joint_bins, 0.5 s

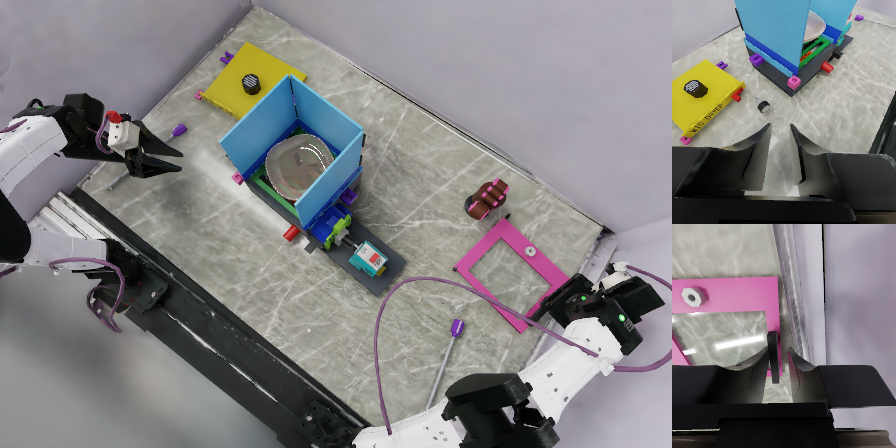R joints -24 144 128 -52 -4 -11, 503 -528 41, 38 -8 -92, -21 -98 0, 30. L joints 40 85 49 -58 72 95, 269 334 136, 58 -75 -31, -79 -61 0, 30. Camera 201 -149 883, 20 15 -97, 58 -81 0

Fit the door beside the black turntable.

128 127 127 129 128 128 88 128 128 128 128 128 128 90
